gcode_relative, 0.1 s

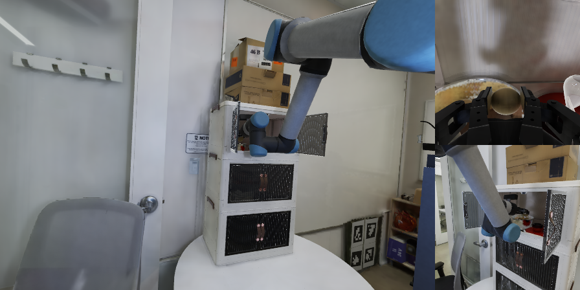R 859 -28 660, 95 -18 -24, -17 -98 7, 38. Camera -68 461 628, 94 -35 -3, -35 -94 6

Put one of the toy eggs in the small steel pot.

G91 G1 X-1.3 Y-0.8 Z0.3 A0.0 B0.0 C0.0 S0.0
